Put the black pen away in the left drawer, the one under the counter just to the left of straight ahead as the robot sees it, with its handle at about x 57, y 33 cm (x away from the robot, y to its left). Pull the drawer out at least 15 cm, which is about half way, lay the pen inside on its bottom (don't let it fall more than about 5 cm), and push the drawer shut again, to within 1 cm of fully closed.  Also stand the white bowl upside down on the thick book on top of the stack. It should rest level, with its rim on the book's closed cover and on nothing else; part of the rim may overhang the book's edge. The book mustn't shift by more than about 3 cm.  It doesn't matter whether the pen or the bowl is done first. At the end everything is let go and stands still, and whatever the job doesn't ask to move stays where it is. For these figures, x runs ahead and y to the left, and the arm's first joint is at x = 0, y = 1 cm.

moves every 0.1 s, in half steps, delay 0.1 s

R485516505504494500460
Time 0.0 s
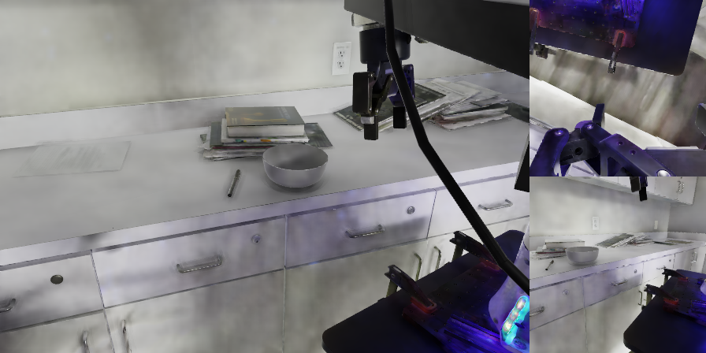C527 R551563407511598481431494428087e636471347

R469532510509488500460
R439564521518476500460
R416592527525466497460
R398614533531458494464
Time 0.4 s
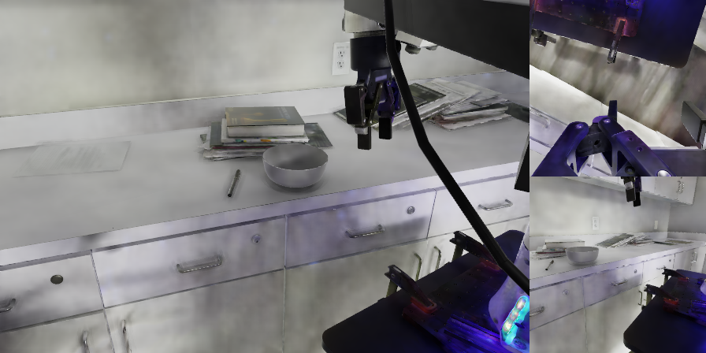C527 R546567409510599487435497424060e632469349

R389626536532454493474
R380630538532454493484
R376630538531454496493
R372628537531456496500
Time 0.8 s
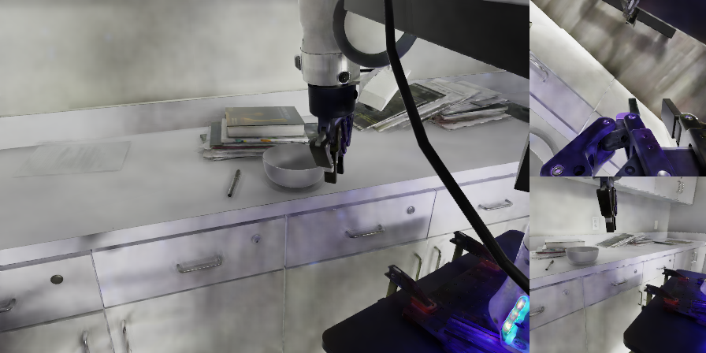C527 R530585414512599509455514412029e617464360

R366626540530458497500
R359628539528460498500
R355630539526460499500
R350634539525460501500
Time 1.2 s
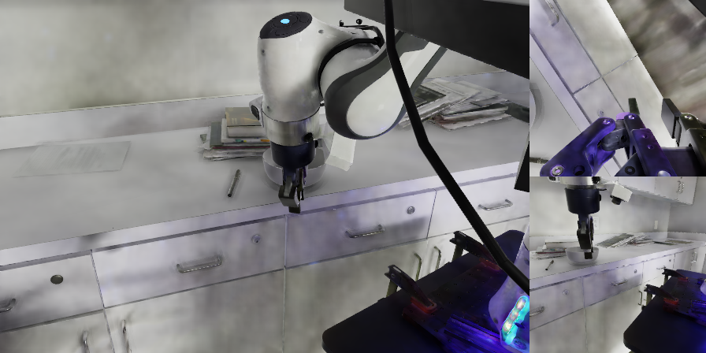C527 R514602420510594532478533408029e596465377

R348638540525462501500
R348638540527462500500
R351638541531462500500
R354636543535462499500
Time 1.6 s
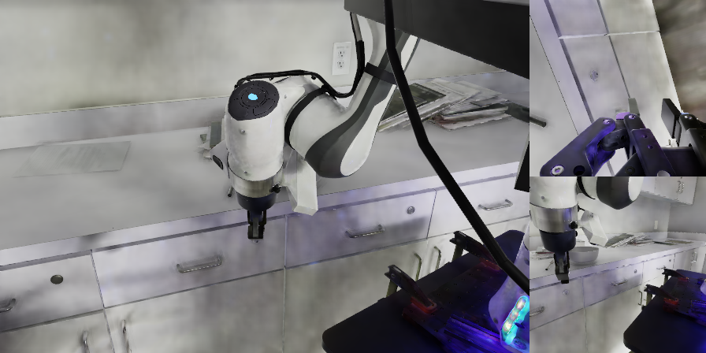C527 R496621425500589546499546411029e574476396

R355632545538462500500
R367616542534466501500
R381602539529470501500
R406576534523478502500
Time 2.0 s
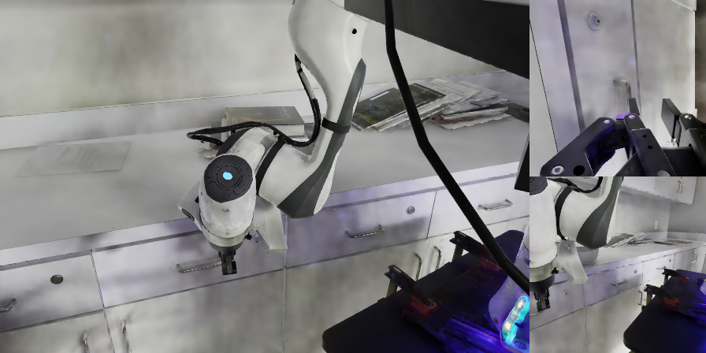C527 R478639429490581558518559421029e555493402

R424556530520482504500
R447530523515490504500
R464512517511496504500
R477500513508500503500
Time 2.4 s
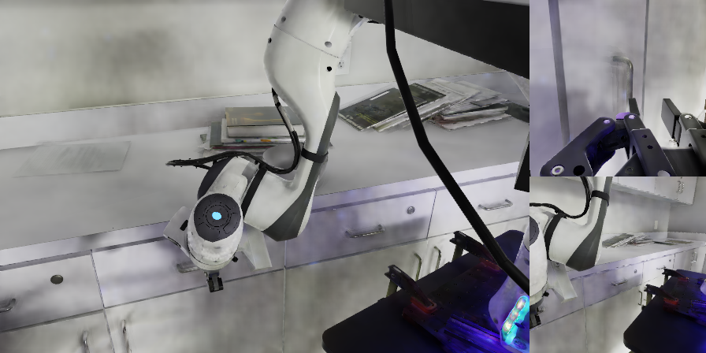C527 R470649432485577563525564427029e548504403

R483494510506500504500
R487494511506500504500
R489494510505500502500
R493496508
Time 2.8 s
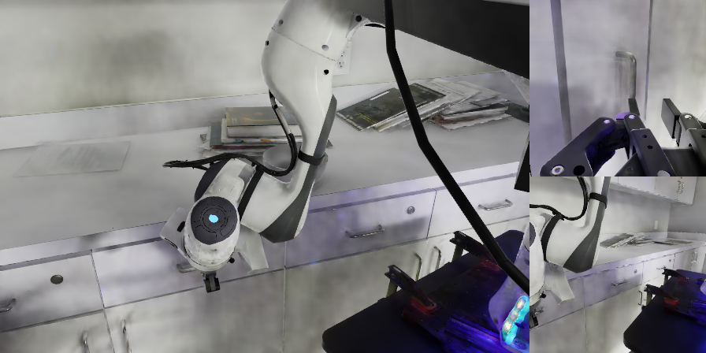C527 R468648433484576563525565428029e547505403

R493500503
R496502502
hold
hold
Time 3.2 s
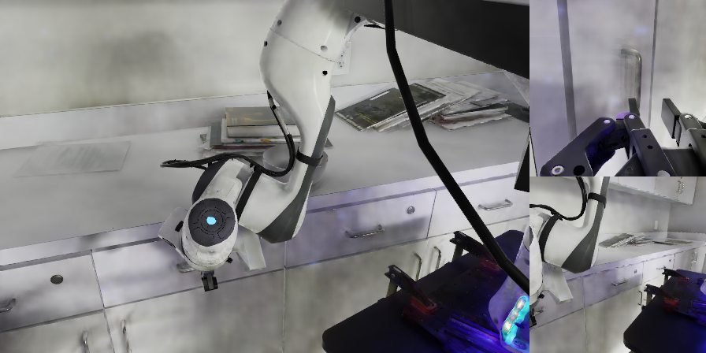C527 R467648434484574565524567429029e546505402

hold
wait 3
R492514515
R483528528
R477548544
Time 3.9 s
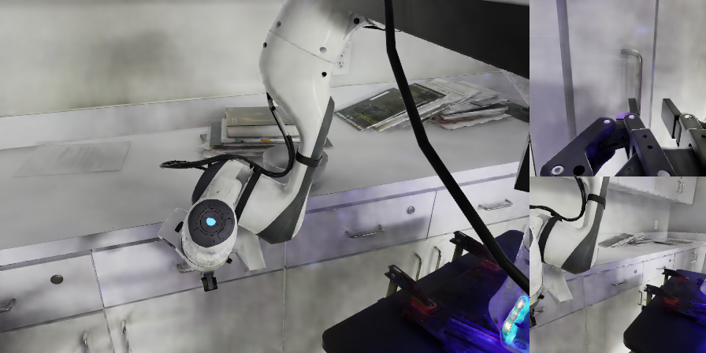C527 R466649435484574565524567430029e546506402

R472564553
R476564547
R480558536
R484540521496496500500
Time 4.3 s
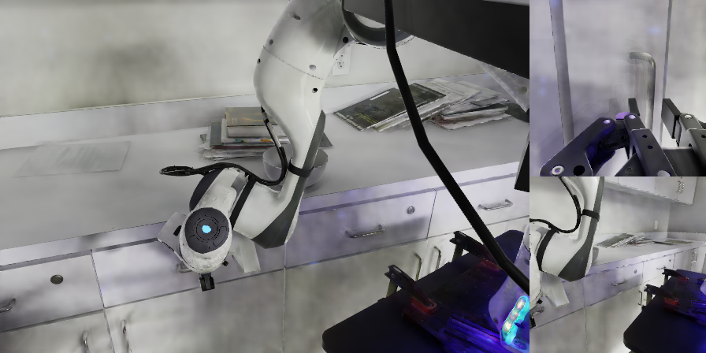C527 R464655442485573567523568431029e543513404

R486522509496496500500
R489510501494496501500
R492504497493496499500
R494504496493496499500
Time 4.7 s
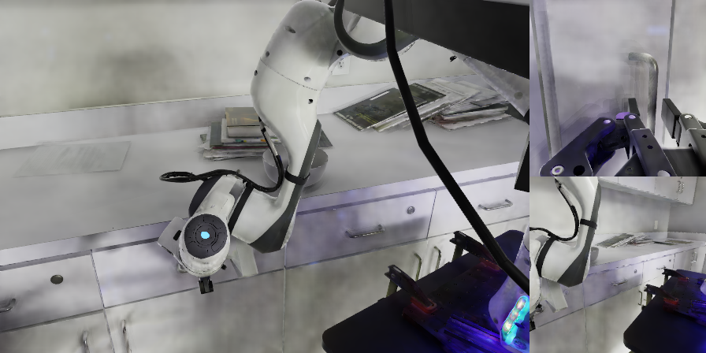C527 R463659444484573567523569431029e542517406

R496504497495496498500
R499504498
hold
hold
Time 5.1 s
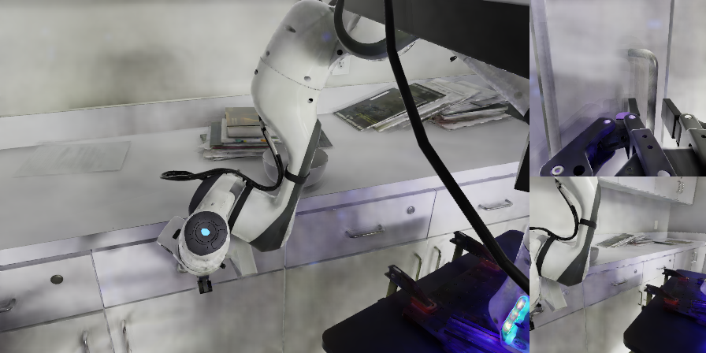C527 R462659444484574565523567430029e542517406

hold
hold
hold
R501500497500500500471
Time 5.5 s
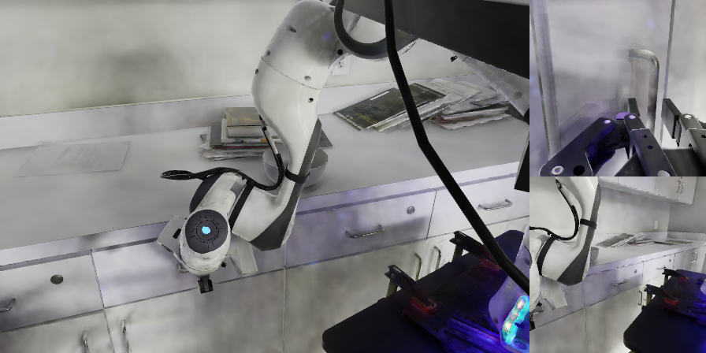C527 R462659444483574565524567430029e543517407

R501500497500500500471
R499500498500500500475
R499500498500502500485
R500498500500502500491
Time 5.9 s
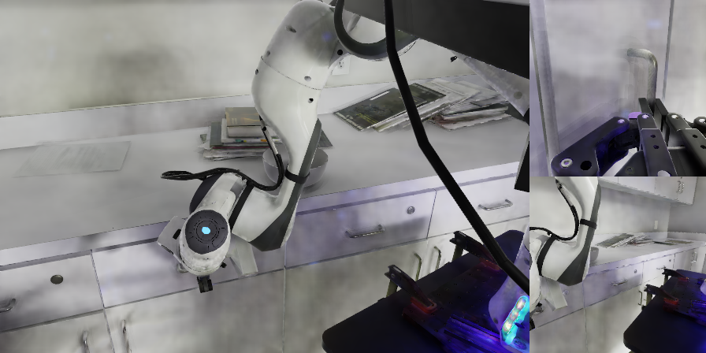C527 R462659444483574565525567430009e542517406

R500498500500502500491
R500498500500502500491
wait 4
R508498476
R517498452
R532498409
R546498369
R558498334
R566498310
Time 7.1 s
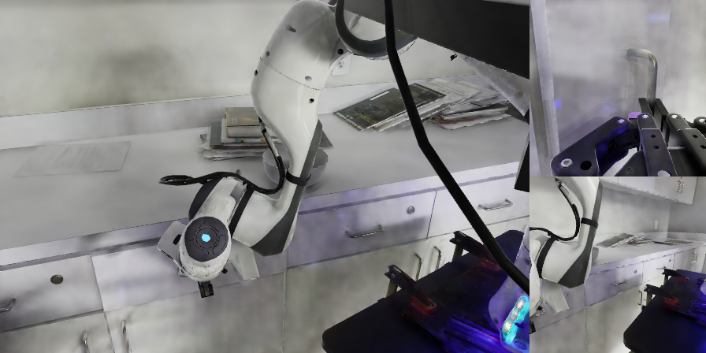C527 R464659438484574566524568430009e542516404

R569498302
R567498303
R563496317
R559496332495498504491
